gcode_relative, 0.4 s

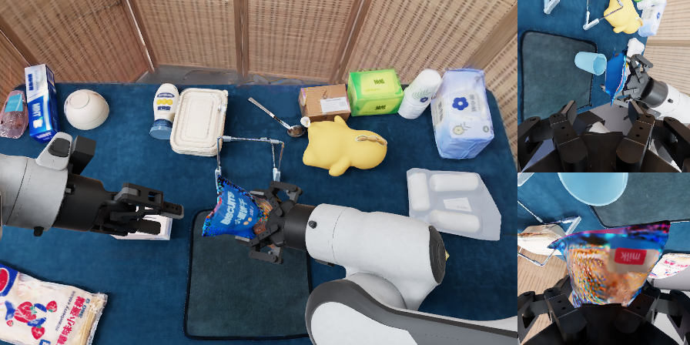R 403 25 206, 23 77 -59, -97 19 -13, 79. L 358 155 298, 6 -76 -64, 22 -62 75, 68. Camera 235 -4 841, 38 3 -93, 10 -99 1

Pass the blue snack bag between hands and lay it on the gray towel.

T1 G91 G1 X-29.3 Y40.4 Z3.6 A-0.4 B-1.5 C6.0 S79.0
T2 G91 G1 X-0.1 Y-0.3 Z-1.7 A0.1 B0.1 C0.1 S68.0
